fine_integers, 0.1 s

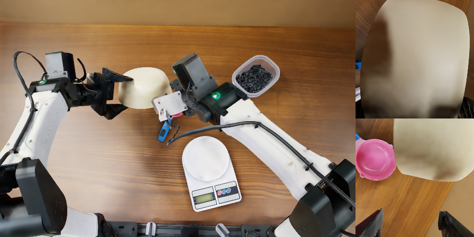R 388 29 180, 52 28 -81, 69 41 59, 47. L 384 187 171, 35 -71 -61, 73 -20 65, 78. Camera 71 33 827, 34 1 -94, 2 -100 0
38752,2938,17987,13482,23558,7518,4688,38350,18676,17120,19242,11276,-742,7847

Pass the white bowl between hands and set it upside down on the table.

37706,6140,16284,10707,26107,4398,4758,37766,24652,13278,20710,9964,2997,3771
